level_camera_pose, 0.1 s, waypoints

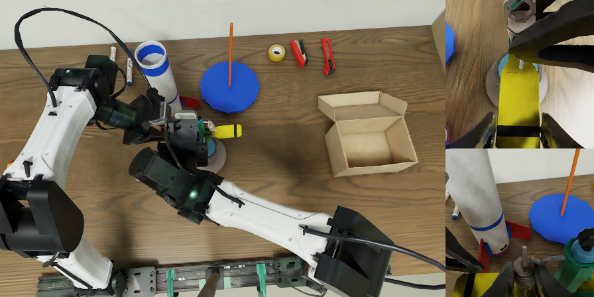R -87 613 272, -4 42 91, 100 5 2, 14. L -141 648 278, 71 70 -3, 1 -6 -100, 29. Camera 835, 0 94 34, 100 0 0
R478653318496542591600505502014 L465662320571570497501494400029

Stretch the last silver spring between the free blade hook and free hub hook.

R478652318495546589600507502000 L465662319571571496501494400019
